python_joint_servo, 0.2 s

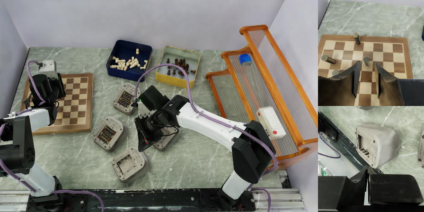R joints 48 95 72 -44 -27 24, 165 11 124, -10 55 -83, 46 -72 -53, 0. L joints 6 94 41 32 0 1, 447 358 104, 93 11 -35, 12 -99 0, 29. Camera -171 -6 968, 51 -5 -86, -2 -100 5
right.servo_j([0.832, 1.657, 1.251, -0.773, -0.463, 0.420])
right.gripper.move(0.000)
left.servo_j([0.104, 1.644, 0.722, 0.557, -0.005, 0.018])
left.gripper.move(0.029)

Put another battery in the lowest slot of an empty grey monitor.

pass
